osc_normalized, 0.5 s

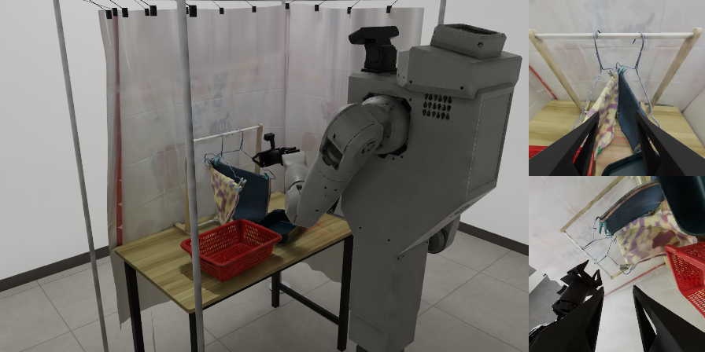R 611 -147 256, 98 20 1, -11 56 -82, 44. L 794 -121 371, 97 8 -24, 8 -100 -1, 55. Base. Camera -731 1133 1005, 72 -61 -34, -64 -76 0

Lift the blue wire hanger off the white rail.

[0.000, 0.005, 0.000, 0.004, -0.002, 0.003, 0.03, 0.000, 0.000, 0.000, 0.000, 0.000, 0.000, -0.23, 0.136, -0.057, 0.000]
